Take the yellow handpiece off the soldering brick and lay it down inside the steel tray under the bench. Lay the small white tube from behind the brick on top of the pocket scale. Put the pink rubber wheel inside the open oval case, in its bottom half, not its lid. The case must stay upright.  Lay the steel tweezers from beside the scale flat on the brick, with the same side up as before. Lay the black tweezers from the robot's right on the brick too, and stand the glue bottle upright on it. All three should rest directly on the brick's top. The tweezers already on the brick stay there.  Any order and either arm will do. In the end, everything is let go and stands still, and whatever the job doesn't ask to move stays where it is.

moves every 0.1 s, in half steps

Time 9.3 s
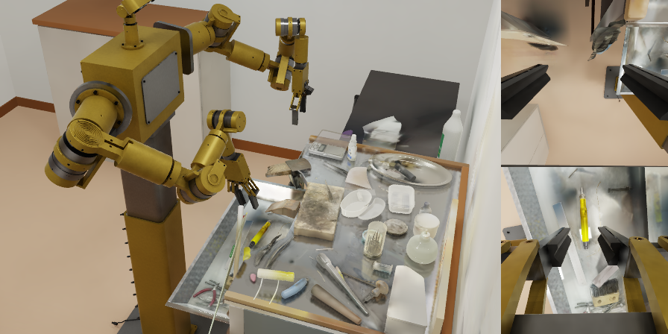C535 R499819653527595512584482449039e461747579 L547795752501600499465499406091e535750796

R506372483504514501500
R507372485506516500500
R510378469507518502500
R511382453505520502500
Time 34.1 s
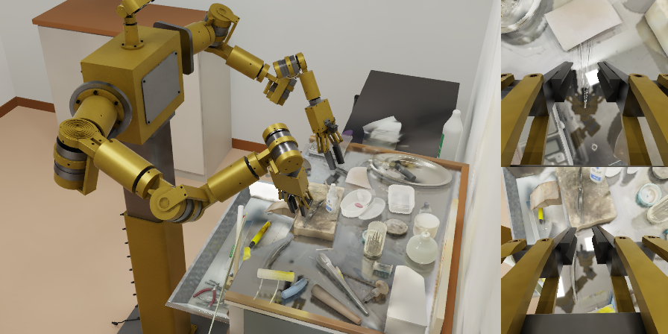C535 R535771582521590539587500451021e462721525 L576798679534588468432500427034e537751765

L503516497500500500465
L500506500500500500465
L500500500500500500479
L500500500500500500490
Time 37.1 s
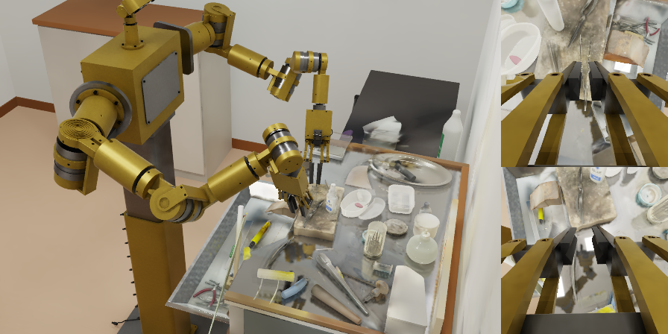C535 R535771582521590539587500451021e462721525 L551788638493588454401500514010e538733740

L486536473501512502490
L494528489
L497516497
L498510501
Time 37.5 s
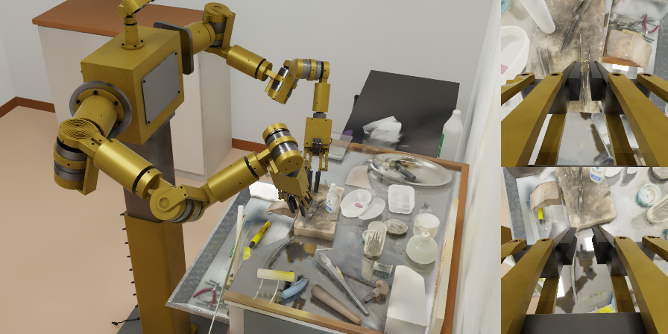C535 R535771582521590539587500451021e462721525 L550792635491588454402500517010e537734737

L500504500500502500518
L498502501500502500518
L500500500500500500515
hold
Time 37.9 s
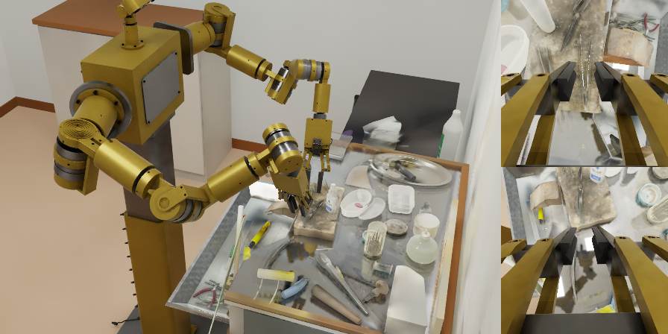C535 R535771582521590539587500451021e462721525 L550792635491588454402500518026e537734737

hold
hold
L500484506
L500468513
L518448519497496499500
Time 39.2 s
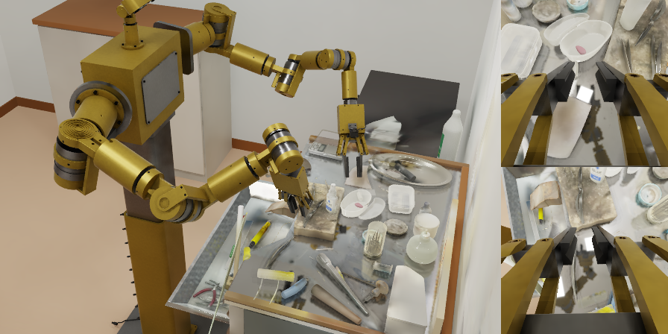C535 R535771582521590539587500451021e462721525 L585786645504579439400501495030e542734751

L540526517498492501500
L517512506
L503504503
hold
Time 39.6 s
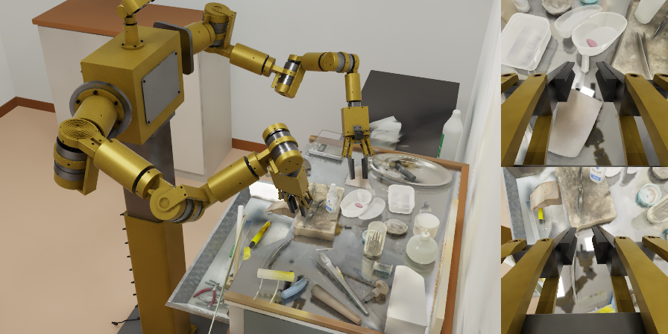C535 R535771582521590539587500451021e462721525 L589788647505579439400500492030e542736752

hold
L500514489
L501528478500502500500
L498540471501504502500
L498546465501504502500
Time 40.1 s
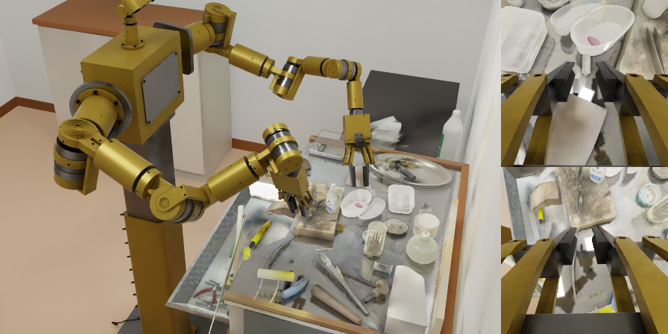C535 R535771582521590539587500451021e462721525 L590795643504579439400500494030e541736748

L495536470
L494524479
L498512490500500500470
L499504496500500500470
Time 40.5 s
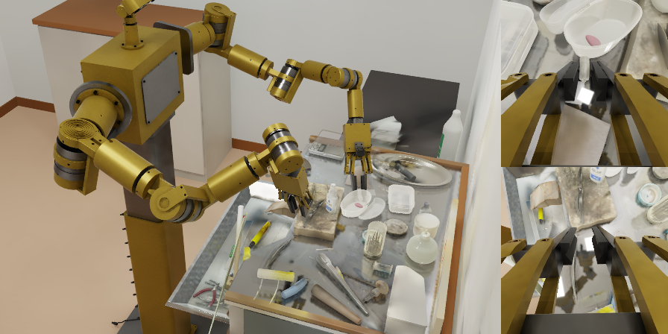C535 R535771582521590539587500451021e462721525 L589799639503579439400500494015e539736744

L499500498500500500482
L500498500500500500488
L500500500500500500488
L500500500500500500488
L500484511
L500470523
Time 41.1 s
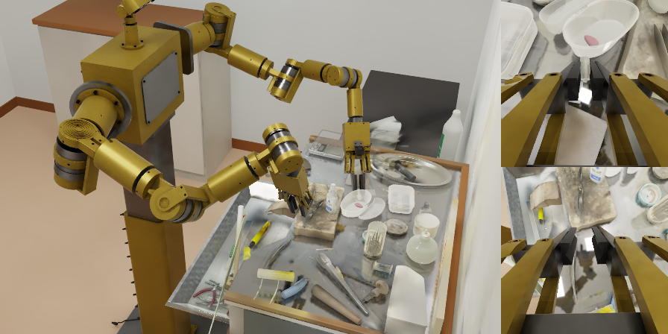C535 R535771582521590539587500451021e462721525 L589798640503579439400499495012e539736745

L500452530500490500490
L499438532500480500490
L496448525499484498490
L499464520499486498490
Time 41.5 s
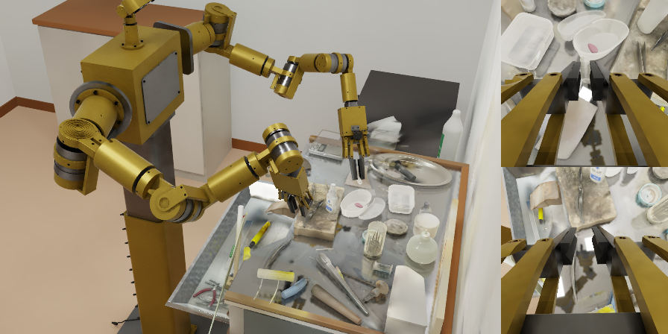C535 R535771582521590539587500451021e462721525 L588786645510579440402499482012e542737752

L499482509499494498490
L499496503
hold
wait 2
L498500518
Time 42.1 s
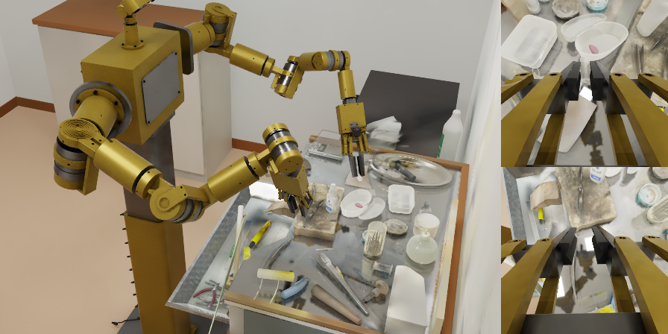C535 R535771582521590539587500451021e462721525 L588785647512579440402500481012e542738755

L493500534
L488502571
L483502598
L483502617
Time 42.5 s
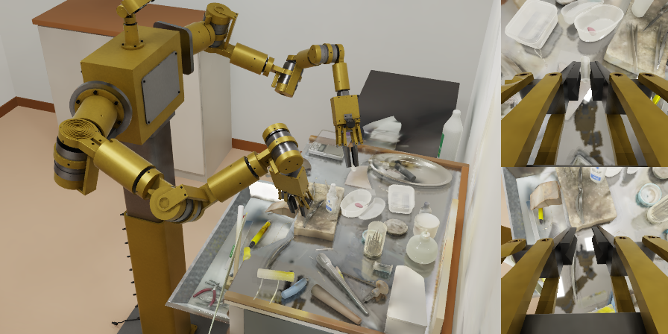C535 R535771582521590539587500451021e462721525 L584784662511579439402500482012e541742769

L482504626
L481504628
L480504626
L483514621
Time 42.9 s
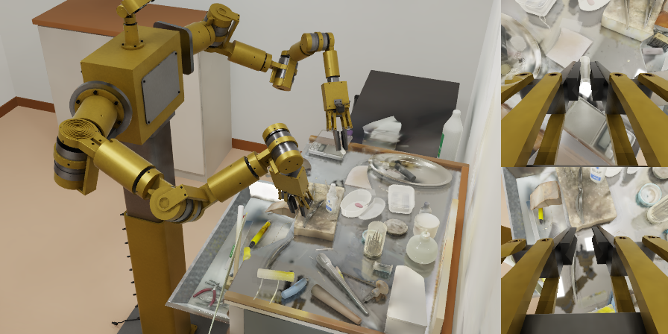C535 R535771582521590539587500451021e462721525 L579784687511578439402500482012e537747791

L484522619
L489536585
L494546553
L494540525
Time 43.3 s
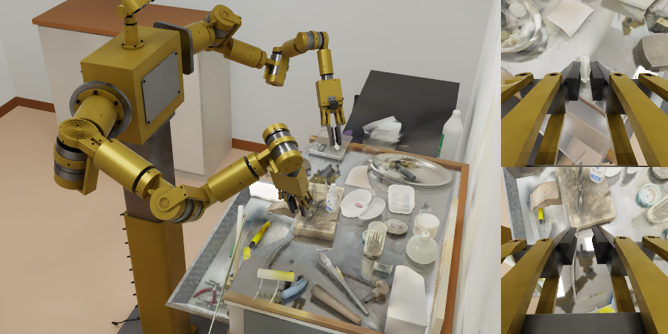C535 R535771582521590539587500451021e462721525 L577791702512579440402500481012e530750805

L498530511
L499516503500498500516
L498506501500498500516
L498502501500500500514
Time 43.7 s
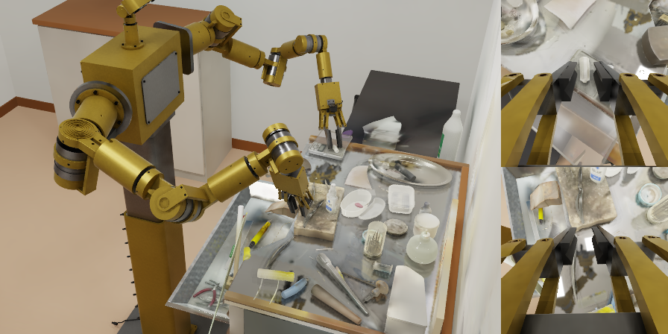C535 R535771582521590539587500451021e462721525 L577794703512579440402500480025e529751807

hold
hold
hold
L496482512
L493464526
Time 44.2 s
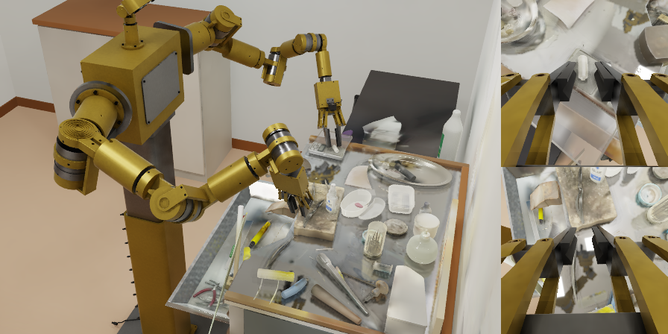C535 R535771582521590539587500451021e462721525 L576792705512579440402500481026e529750808

L494428541
L495398551
L502410535
L507434519
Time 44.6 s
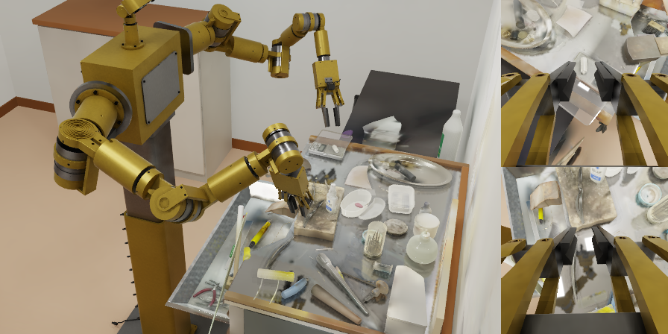C535 R535771582521590539587500451021e462721525 L574776713512579440402500480026e531743811

L503466509
L504486501
L500498500
hold
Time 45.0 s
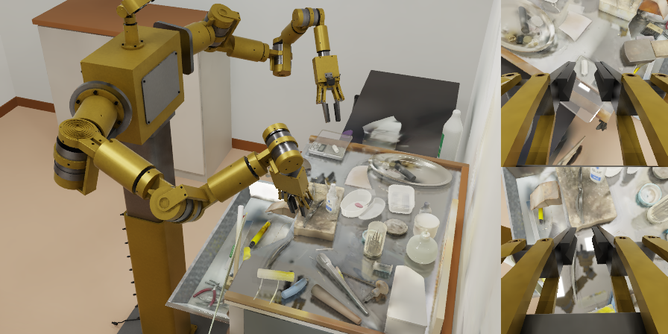C535 R535771582521590539587500451021e462721525 L574773714512579440402500480027e532742811

hold
hold
hold
hold
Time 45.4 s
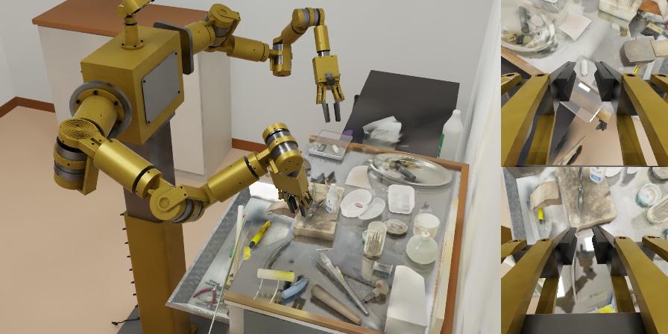C535 R535771582521590539587500451021e462721525 L574773714512579440402500480027e532742811

hold
hold
hold
hold
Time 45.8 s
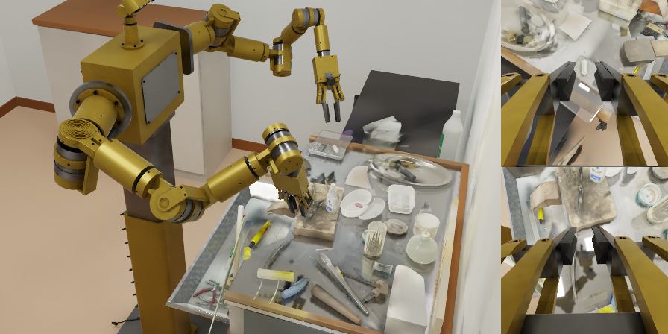C535 R535771582521590539587500451021e462721525 L574773714512579440402500480027e532742811

hold
hold
hold
hold
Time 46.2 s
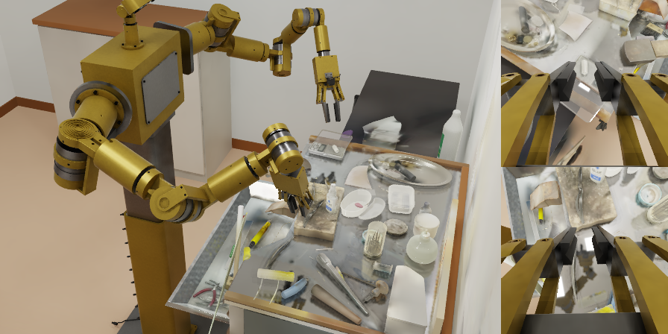C535 R535771582521590539587500451021e462721525 L574773714512579440402500480027e532742811

done
